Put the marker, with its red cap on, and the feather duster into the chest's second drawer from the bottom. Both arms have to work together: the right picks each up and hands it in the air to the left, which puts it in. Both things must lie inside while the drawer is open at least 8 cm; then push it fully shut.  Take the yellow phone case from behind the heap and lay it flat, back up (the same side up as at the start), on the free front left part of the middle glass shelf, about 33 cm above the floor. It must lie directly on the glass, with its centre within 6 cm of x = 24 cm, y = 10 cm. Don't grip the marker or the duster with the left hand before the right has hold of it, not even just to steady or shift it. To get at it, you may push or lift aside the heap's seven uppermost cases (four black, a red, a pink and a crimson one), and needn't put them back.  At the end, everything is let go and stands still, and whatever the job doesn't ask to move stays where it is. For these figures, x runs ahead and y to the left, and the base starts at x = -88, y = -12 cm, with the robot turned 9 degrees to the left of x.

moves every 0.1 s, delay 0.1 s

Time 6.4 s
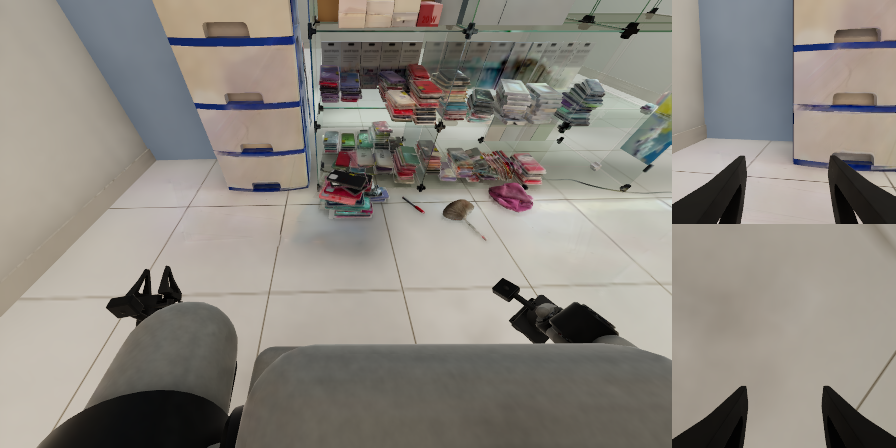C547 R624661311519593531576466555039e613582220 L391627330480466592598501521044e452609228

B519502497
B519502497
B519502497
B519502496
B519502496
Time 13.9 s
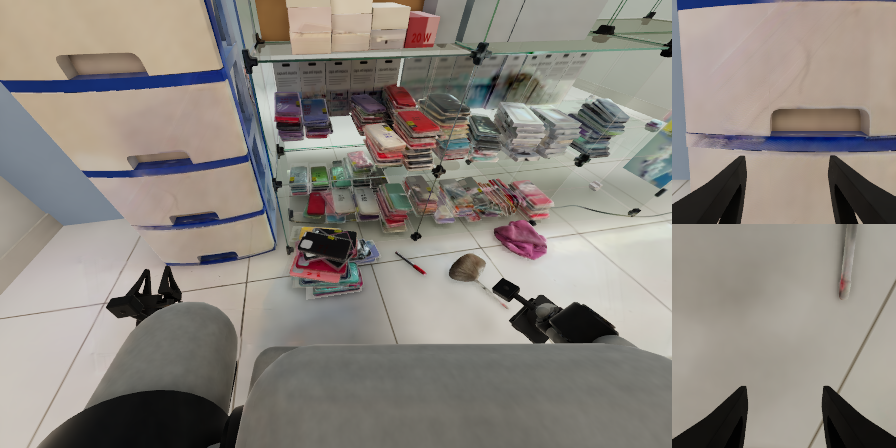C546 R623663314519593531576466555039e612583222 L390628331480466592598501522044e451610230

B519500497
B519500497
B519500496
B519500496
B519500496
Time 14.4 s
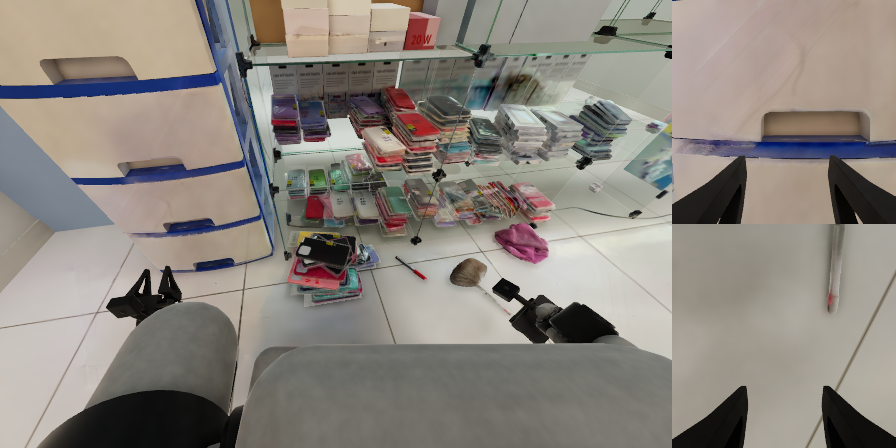C546 R621658316519593531576466555039e610578224 L388623335480466592598501521044e448605233

B519500497
B519500497
B519500497
B519500496
B520500496
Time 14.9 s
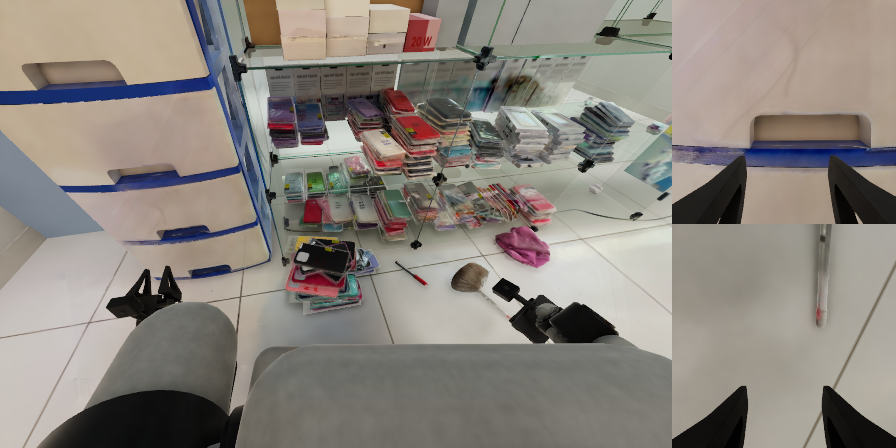C547 R624665309520593531577466554039e612585217 L391630331481466592598501520044e450612228

B520500496
B520500497
B519500497
B519500497
B519500497
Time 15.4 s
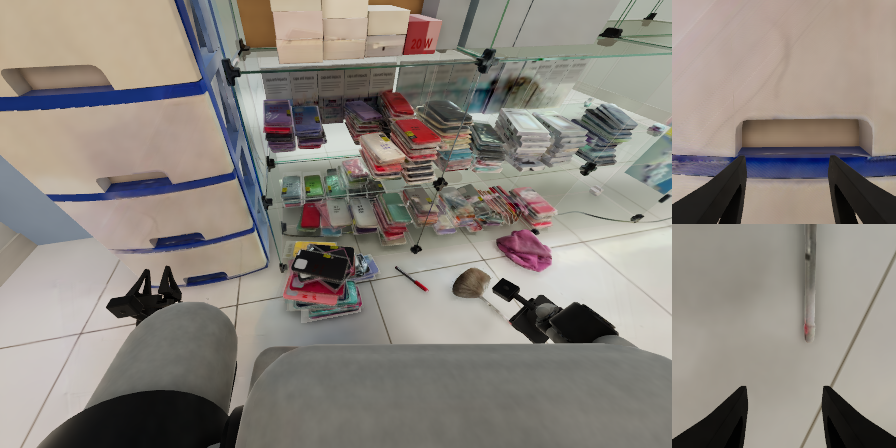C546 R621659311520593531577466554039e609579219 L389624333482466592598501520044e448606231

B519500496
B514500497
B509499499
hold
hold
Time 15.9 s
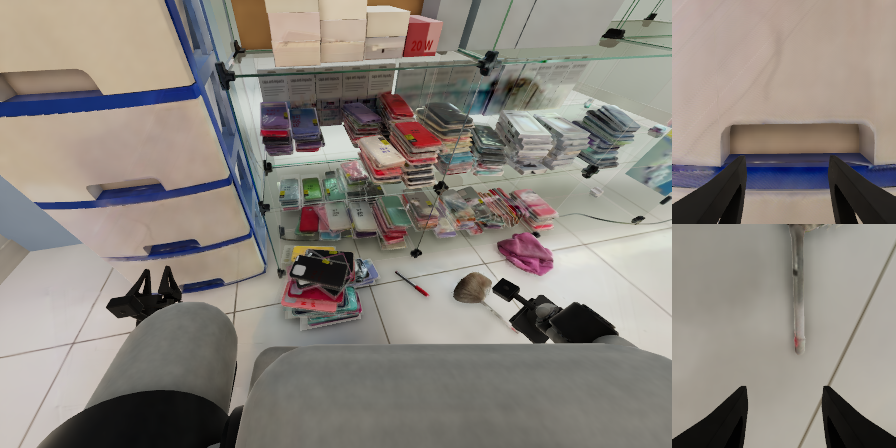C546 R621660313520593531577466554039e609581222 L388626335481466592598501520044e447608234

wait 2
R501506504500498500491 L501502513501500500500
R503512507500496500491 L502503526503500500500
R506514509500496500495 L504501535505501500500
R507512510501496499500 L505499536505501501500
R506510511502496499500 L503499532504501501500
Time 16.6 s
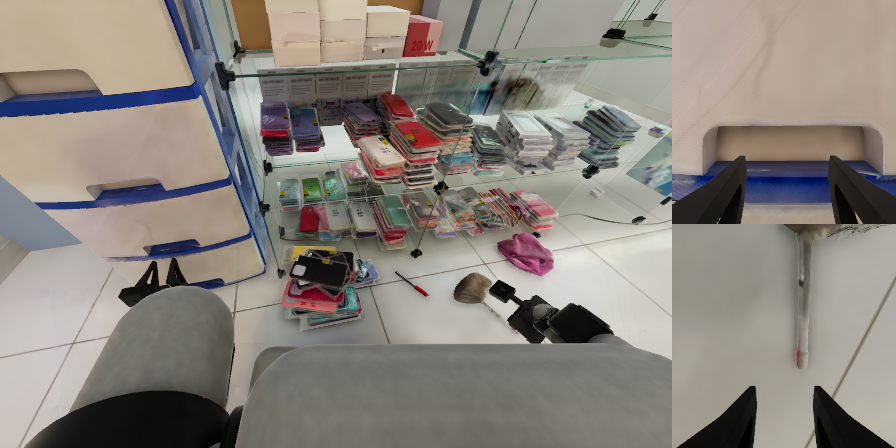C546 R621665315517593532575467558030e610581224 L388627344481463591598500521044e447608244

R505509509501497499500 L504500529504501501500
R505507507501498499500 L503499523503500500500
R505507508502497500500e499504505 L501497519503500500500
R505508507 L500497515
R503509505500498500500 L499497513
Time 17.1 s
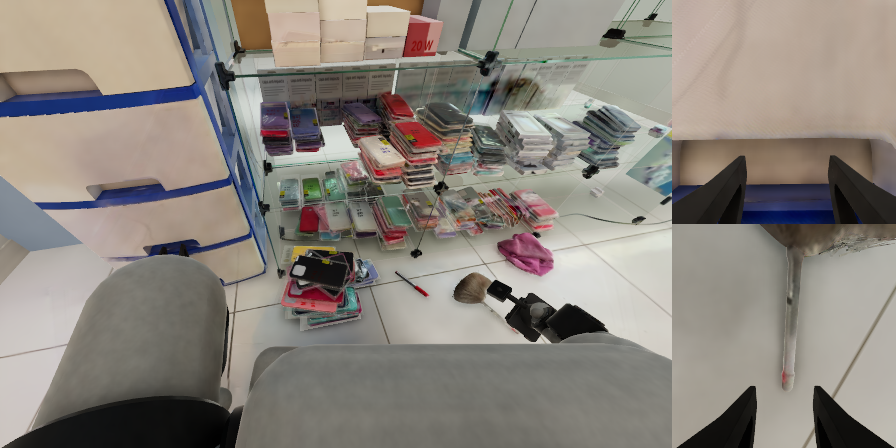C546 R623669319516593535571465561030e611581228 L388627354482458589598501521044e446604262

R501506505 L500496510502501500500
R503504505 L501497505e501495515
R503505505501498500500 L501496503502500500500
R502507505 L501494502503500500500e500499504
R504507504500499500500 L500495499
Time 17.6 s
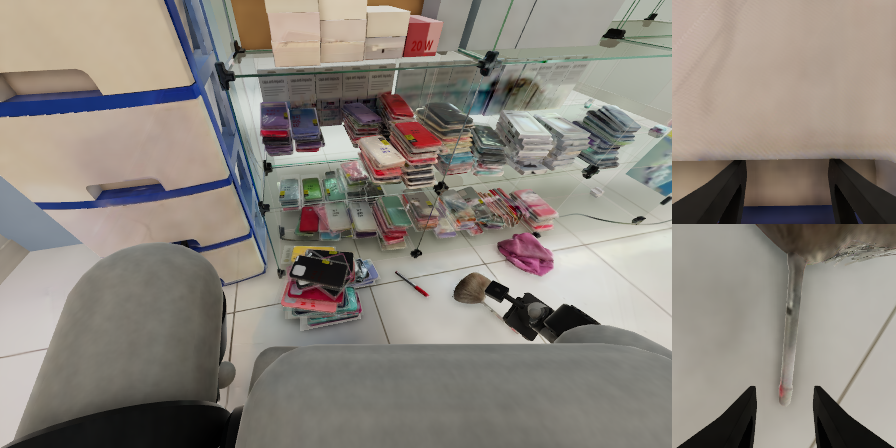C546 R624672321514593535569466564030e611581231 L388625358482456588598500520044e446602269

R502505504 L500495501502500501500
R502502503 L500495501e500498506
R500501502 L500495503
L500497502
L500497502
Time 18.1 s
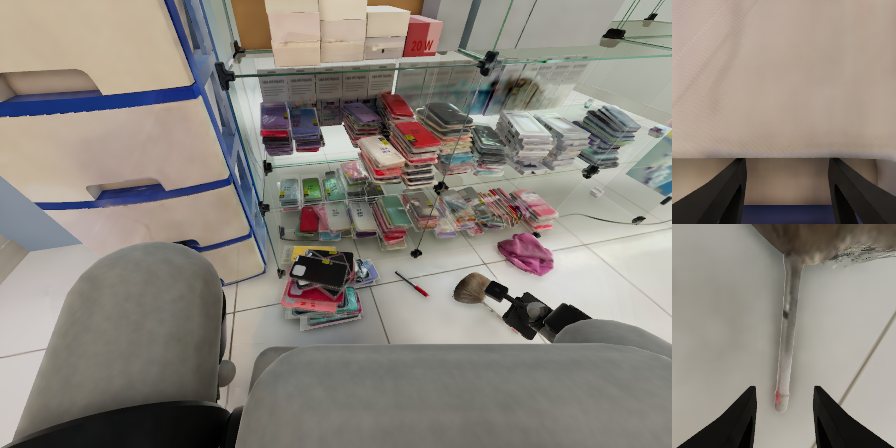C546 R624673322513593535569466564030e611581232 L388625357482455587598500520044e446602270

L500496502
L500497502
L500497502
L500497501
L500497501
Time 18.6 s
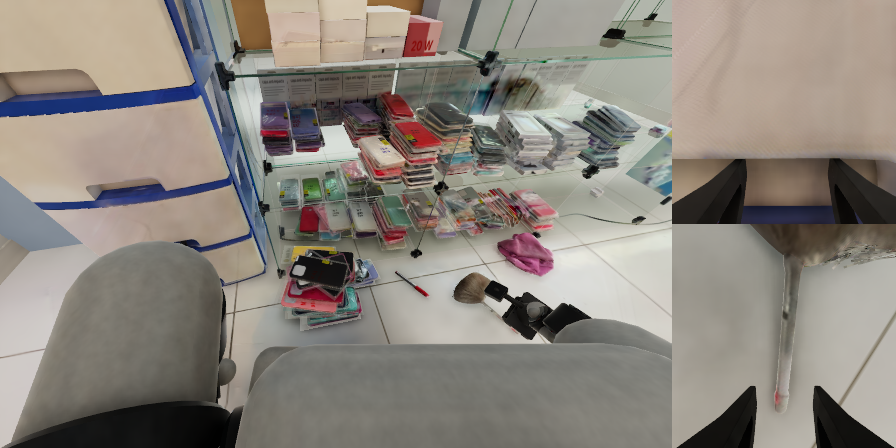C546 R624673322513593535569466564030e611581232 L388625357482455587598500520044e446601270

L500497501
L500497501
L500498501
R503515505 L501498494502500501500
R506529509501501500500 L503497488
R506524510 L504497487503501501500
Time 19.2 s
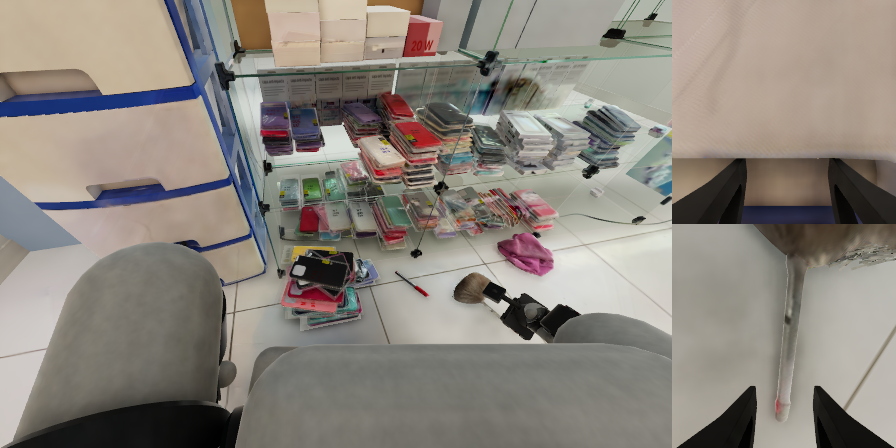C546 R625678322513593535569466564030e610583234 L389625356482454587598499520044e447602268

R504510514 L504497484503501502500
R502507513 L505496479504500502500
R503506508 L506496473505500502500
R499507502 L506495471506499502500
R500503502500500500470 L507495469506499503500
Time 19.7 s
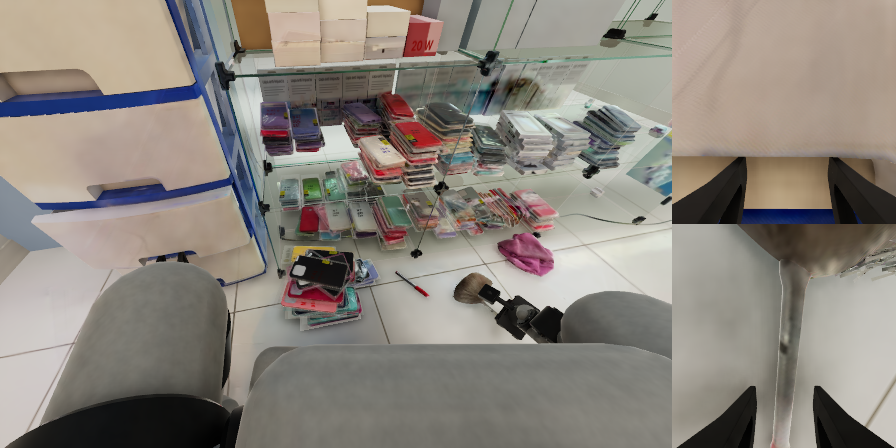C546 R627685326514592536569465563030e607587240 L391625346482450585598498519044e450607257

R500501502500500500470 L507495468505500503500
R500501501500500500485 L507494469504500503500
L507494469503500503500
L507494469502500502500
L507494469
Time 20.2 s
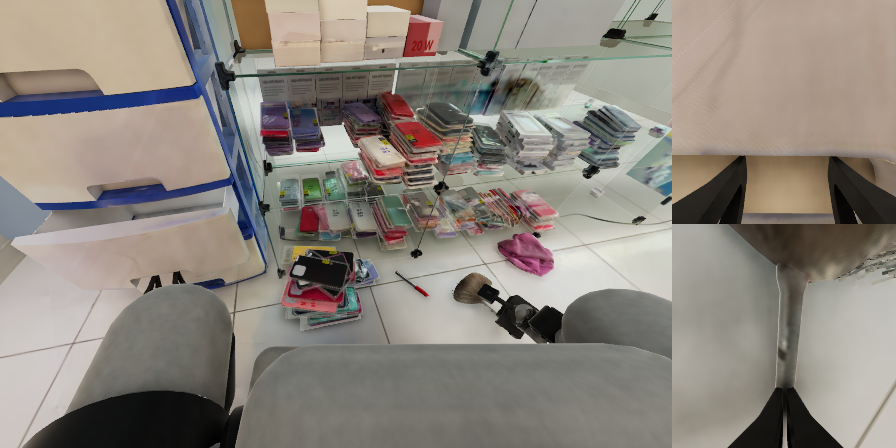C546 R627685326514592536569465563002e607588240 L395625331483446582598499519044e454610243

L505494469
L504494469
R500490499 L503494468
R500478499 L502493467
R502470499 L500505479497499501500
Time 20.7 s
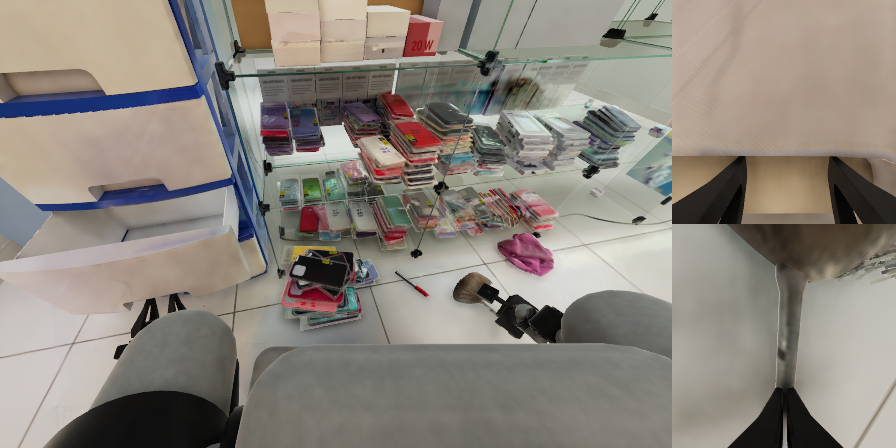C546 R626683327513592536569465563002e607587239 L400625317484446582598499518044e458611229

R503473498 L497513490492499500500
R499481494 L496520496490499498500
R499492493 L497519496492499497500e506501496
R499493495 L499518489492499496500e509499487
R500491496 L501515484491499496500
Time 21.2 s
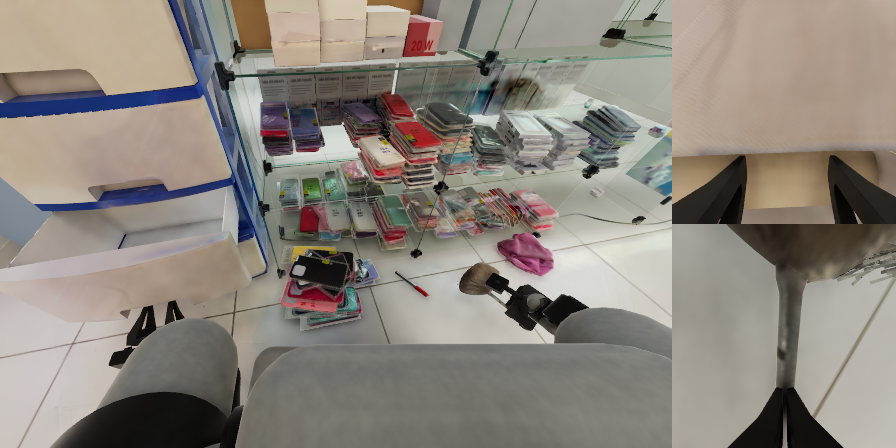C546 R627672327514592537569464563002e612581236 L400625315485451586598502518044e459610224

R500488499 L501517481490499496500
R500492497 L499517482491499496500
R498495496 L499516486492499496500
R499494497 L499515487492499497500e512499489
R500493498 L499516486493499497500e514499490
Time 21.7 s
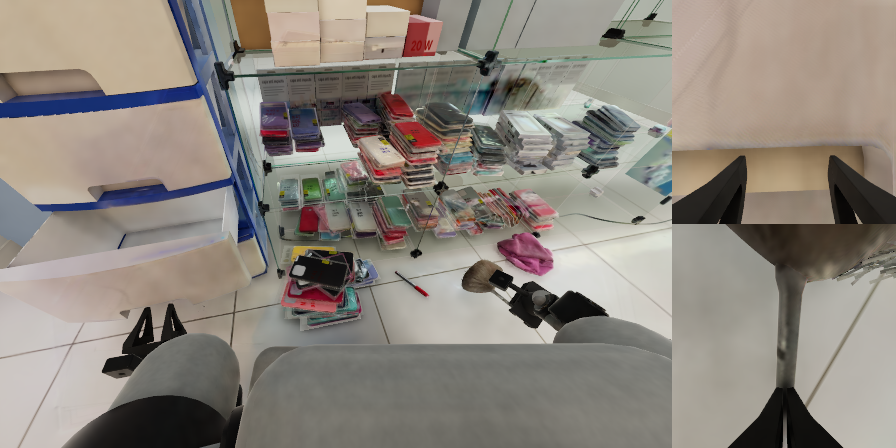C546 R627667327514592537569464563002e613579234 L401626311484458589598502518044e462608217

R500493498 L501517486493499496500
R499496497 L502517489493500496500
R499499497 L499514491495499497500
R499501497 L498514492496498497500e507501498
R499501498 L498514493496498497500e507501499
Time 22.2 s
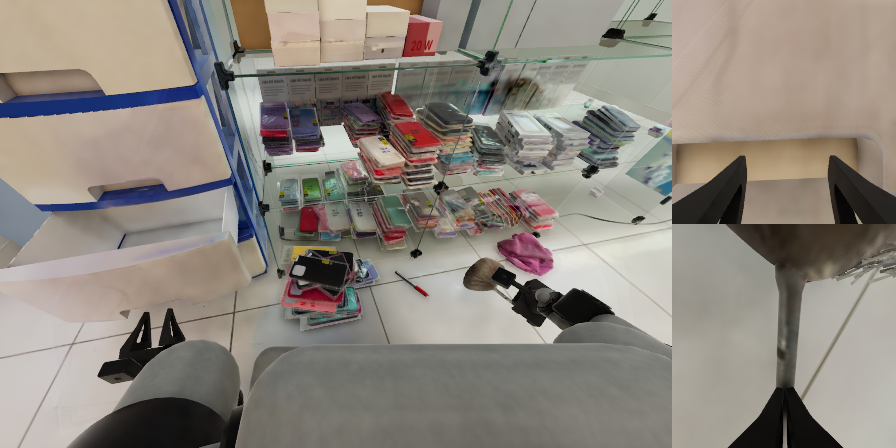C546 R627664327514592537569464563002e613578233 L402626308484463591598502518044e465608213

L498514494497499497500
L498513494497500497500
L499511495497500498500
L500507497
L500505498
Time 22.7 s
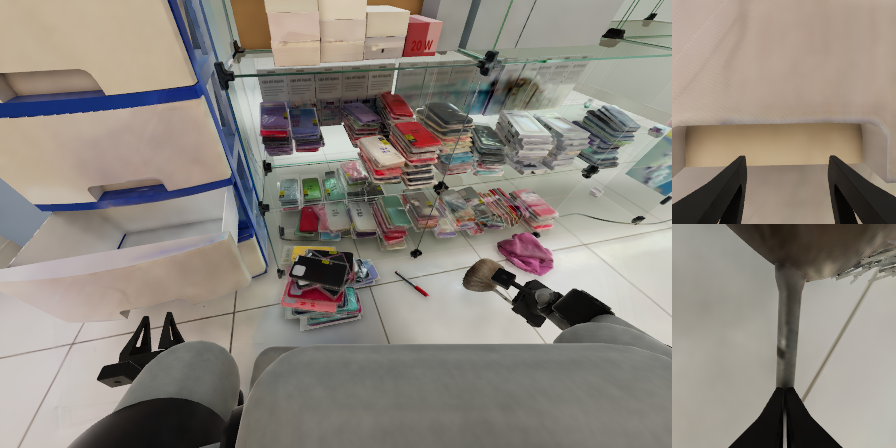C546 R627664326514592536569465563002e613578233 L401629307482465592598501519044e466608213

L500503499
L500502499
hold
hold
R489495509504497498500 L510503500500506501489
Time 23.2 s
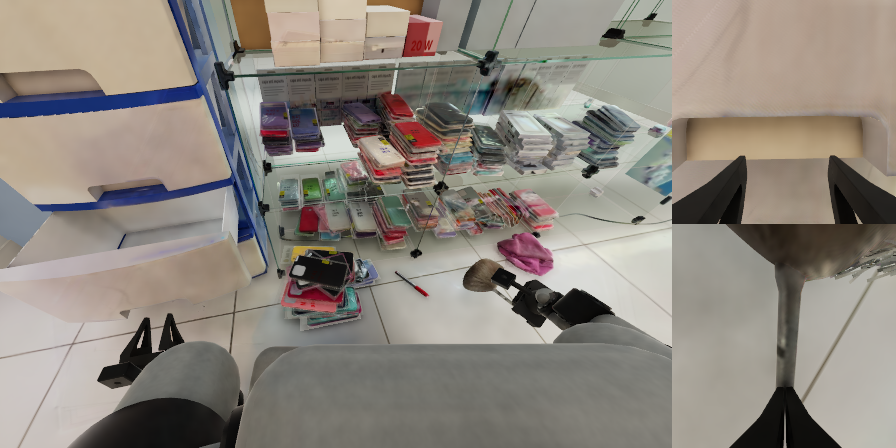C546 R627664326514592536569465563001e613578233 L401629307482466592598500519044e466608213

R478489518508494495500 L519504500501512503489
R477490519508494495500 L519505500501512502495
R479490519507495495500 L520504501500512502500e500501501
R479485524509494493500 L523504501500513503500e500502502
R478486523509494495500 L518504500501511502500
